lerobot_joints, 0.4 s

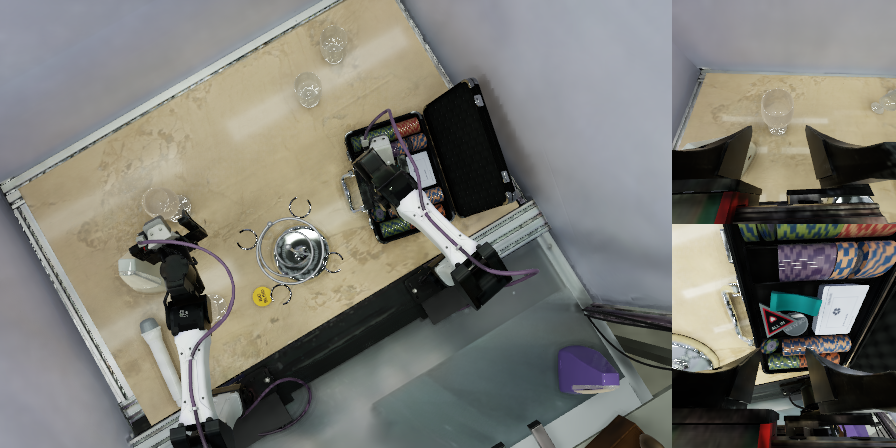R joints 10 81 56 -52 9 23, 247 -275 85, 23 -12 -97, -25 -97 6, 73. L joints -19 82 58 3 -17 -10, 433 198 218, 94 -2 -35, 0 -100 5, 87. Camera 174 -78 1572, 5 -4 -100, -52 -86 1
{"right_j1.pos": 9.6, "right_j2.pos": 81.3, "right_j3.pos": 56.1, "right_j4.pos": -52.4, "right_j5.pos": 9.1, "right_j6.pos": 22.8, "right_grip.pos": 83, "left_j1.pos": -19.0, "left_j2.pos": 82.4, "left_j3.pos": 57.7, "left_j4.pos": 2.7, "left_j5.pos": -17.3, "left_j6.pos": -10.3, "left_grip.pos": 99}

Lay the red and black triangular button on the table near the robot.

{"right_j1.pos": 6.3, "right_j2.pos": 87.2, "right_j3.pos": 59.0, "right_j4.pos": -49.5, "right_j5.pos": 5.6, "right_j6.pos": 15.7, "right_grip.pos": 83, "left_j1.pos": -19.0, "left_j2.pos": 82.4, "left_j3.pos": 57.7, "left_j4.pos": 2.7, "left_j5.pos": -17.3, "left_j6.pos": -10.3, "left_grip.pos": 100}
